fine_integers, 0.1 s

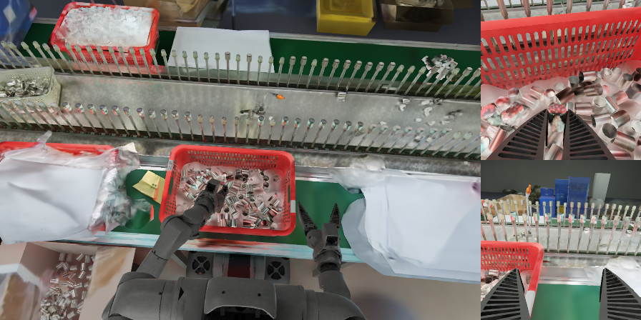R 347 -256 286, 92 2 -40, 3 -100 3, 119. L 467 101 94, 68 -20 -71, -29 -96 0, 25. Camera -7 11 1338, 44 1 -90, 7 -100 2
34680,-25639,28589,26242,618,17143,11876,46686,10096,9449,27717,-4103,11522,2527

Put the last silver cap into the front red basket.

34680,-25639,28589,26242,618,17143,11876,46339,10065,8814,27726,-4186,11390,3834
